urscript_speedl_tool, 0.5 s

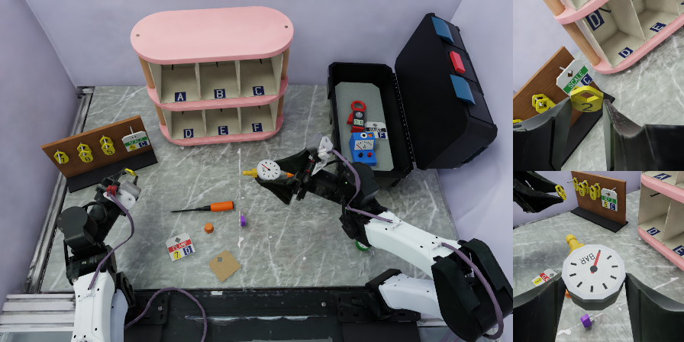R 46 724 438, -92 -8 39, 38 11 92, 54. L -288 773 456, 36 -2 93, 81 50 -30, 27. Camera 961, 2 85 52, 100 -2 0

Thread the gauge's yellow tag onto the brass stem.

speedl(in_tool([0.000, 0.000, 0.000, 0.00, 0.00, 0.00]), a=5) # right
rq_move(216) # right
speedl(in_tool([0.144, 0.117, 0.074, -0.78, 0.39, 0.62]), a=5) # left
rq_move(255) # left
